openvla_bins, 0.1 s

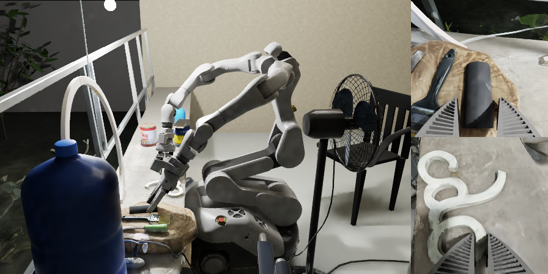R -226 190 1969, -8 99 -14, -99 -5 16, 19. L -231 283 1531, -56 80 21, -15 -34 93, 65. Camera 877, 0 -94 -34

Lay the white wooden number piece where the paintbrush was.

128 122 127 128 128 128 16 128 123 126 128 128 128 141
